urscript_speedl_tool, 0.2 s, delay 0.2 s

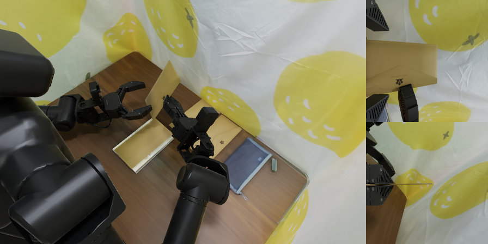R -56 662 528, -44 10 89, 77 55 32, 2. L -118 690 576, 95 -7 30, 30 0 -95, 107. Camera 838, -1 84 55, 100 1 0

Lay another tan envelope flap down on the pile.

speedl(in_tool([-0.028, -0.090, -0.044, 0.37, -0.35, -1.63]), a=5) # right
rq_move(255) # right
speedl(in_tool([-0.002, -0.257, -0.075, 0.45, -0.04, 0.05]), a=5) # left
rq_move(0) # left
